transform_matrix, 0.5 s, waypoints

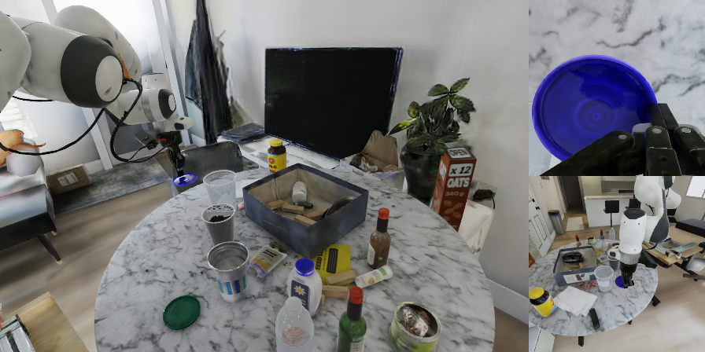R 620 428 141, 2 -1 -100, 25 97 0, 3. Camera 136 -418 574, 66 59 -46, 64 -77 -7
matrix: -0.967 0.254 0.025 0.620 0.253 0.967 -0.011 0.428 -0.027 -0.004 -1.000 0.141; gripper: 0.003

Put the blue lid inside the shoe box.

matrix: -0.971 0.241 0.000 0.622 0.241 0.971 0.001 0.364 0.000 0.001 -1.000 0.218; gripper: 0.000
